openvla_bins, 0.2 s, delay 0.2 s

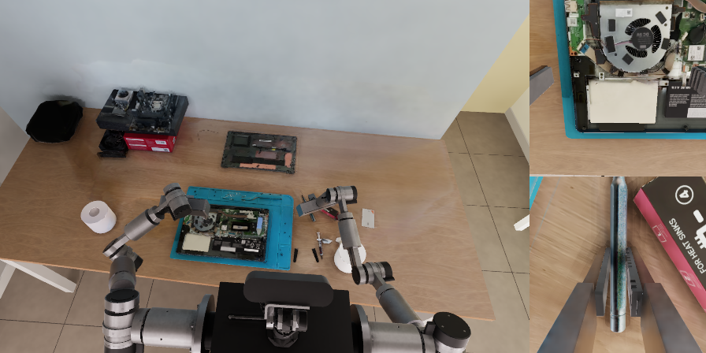R 200 150 1421, -10 28 96, 94 -28 18, 11. L -281 156 1261, 1 38 93, 99 9 -4, 92. Camera 1277, 0 -55 -83

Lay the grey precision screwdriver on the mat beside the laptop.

128 126 124 128 128 128 0 128 128 128 128 128 128 255
